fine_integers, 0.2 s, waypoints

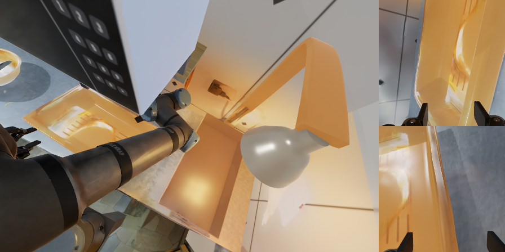R 525 -218 132, -3 56 -83, 97 -19 -17, 87. L 208 44 151, 89 1 -46, -45 -17 -87, 59. Camera 176 -459 772, 56 -1 -83, 39 -88 27
52464,-21773,13157,-20632,-16067,-4531,8742,20784,4390,15125,-17106,14260,-10274,5887

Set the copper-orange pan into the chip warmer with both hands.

51994,-18450,12245,-19741,-17001,-4209,8747,20800,4382,15132,-17107,14278,-10280,5859
